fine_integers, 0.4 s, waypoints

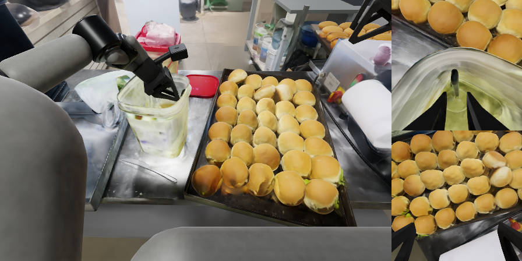R 523 -293 348, 21 36 -91, 87 -50 0, 89. L 529 123 172, 14 -57 -81, -97 -24 0, 21. Base. Camera 65 61 500, 70 0 -71, 0 -100 0
52286,-29342,34781,-24918,-14389,-5517,8923,52871,12305,17177,21007,-16456,6822,2121,0,0,0

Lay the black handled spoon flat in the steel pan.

52274,-29321,34785,-24935,-14396,-5521,8923,52992,10897,14539,20852,-16568,6786,0,-28,-1,1
